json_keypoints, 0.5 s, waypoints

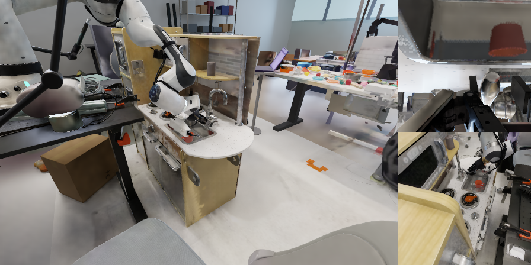R 667 -267 27, 77 8 -63, -10 100 0, 40. Camera 186 -949 447, 46 74 -49, 85 -53 0
{"arm": {"points": [574.1, -276.0, 102.7, 669.5, -296.8, 26.8, 663.6, -236.8, 26.9]}}

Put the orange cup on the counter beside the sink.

{"arm": {"points": [538.6, -275.1, 137.1, 627.7, -295.6, 53.8, 621.4, -236.3, 53.9]}}
